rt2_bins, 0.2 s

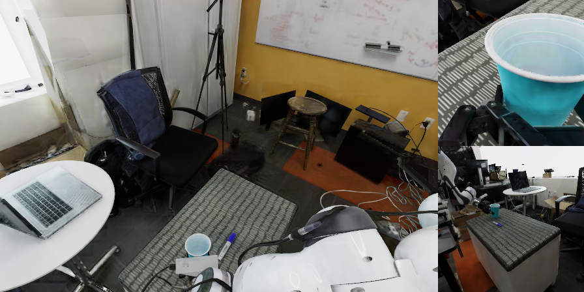R 603 129 65, 54 -67 -51, -78 -62 -1, 75. Camera 360 471 951, 38 -68 -62, -85 -52 6

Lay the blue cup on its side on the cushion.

0 121 135 129 161 148 110 38
